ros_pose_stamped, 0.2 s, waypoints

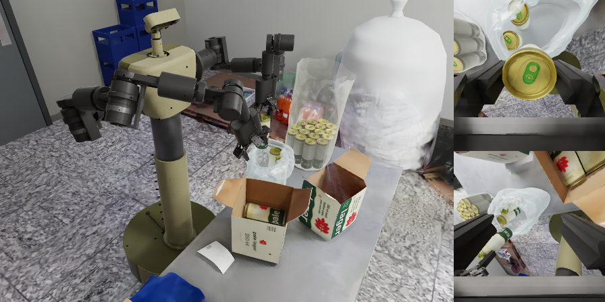R 493 -49 339, 0 47 -88, -35 -83 -44, 77. L 392 198 314, 0 1 -100, -33 -94 -1, 54. Camera 935 -886 982, -46 68 -56, 83 56 0
right_pose: {position: {x: 0.4927, y: -0.0491, z: 0.3385}, orientation: {x: -0.954, y: 0.174, z: 0.046, w: 0.238}}
right_gripper: {position: 0.0765}
left_pose: {position: {x: 0.3915, y: 0.1978, z: 0.3142}, orientation: {x: -0.986, y: 0.167, z: -0.001, w: 0.004}}
left_gripper: {position: 0.0538}

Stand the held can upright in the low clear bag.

right_pose: {position: {x: 0.5261, y: -0.0887, z: 0.3048}, orientation: {x: -0.987, y: 0.040, z: -0.045, w: 0.152}}
right_gripper: {position: 0.0776}
left_pose: {position: {x: 0.3916, y: 0.1978, z: 0.3143}, orientation: {x: -0.986, y: 0.167, z: -0.001, w: 0.004}}
left_gripper: {position: 0.0414}
